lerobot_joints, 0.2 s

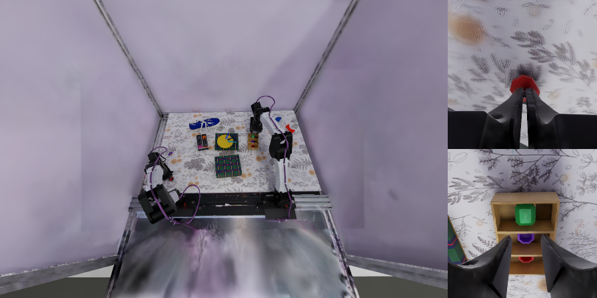R joints 13 133 122 -61 6 18, 485 -198 79, 32 -3 -95, -10 -99 -1, 33. L joints 28 63 31 -41 -2 -13, 160 390 32, 25 17 -95, 65 -76 3, 3. Camera -169 10 958, 50 2 -86, 0 -100 -2
{"right_j1.pos": 13.1, "right_j2.pos": 133.5, "right_j3.pos": 122.2, "right_j4.pos": -61.1, "right_j5.pos": 5.9, "right_j6.pos": 18.0, "right_grip.pos": 39, "left_j1.pos": 27.9, "left_j2.pos": 63.5, "left_j3.pos": 31.4, "left_j4.pos": -40.9, "left_j5.pos": -2.0, "left_j6.pos": -12.7, "left_grip.pos": 4}

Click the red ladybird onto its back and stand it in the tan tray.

{"right_j1.pos": 13.1, "right_j2.pos": 133.5, "right_j3.pos": 122.2, "right_j4.pos": -61.0, "right_j5.pos": 6.1, "right_j6.pos": 18.0, "right_grip.pos": 40, "left_j1.pos": 27.8, "left_j2.pos": 63.5, "left_j3.pos": 31.9, "left_j4.pos": -41.3, "left_j5.pos": -1.3, "left_j6.pos": -12.7, "left_grip.pos": 0}
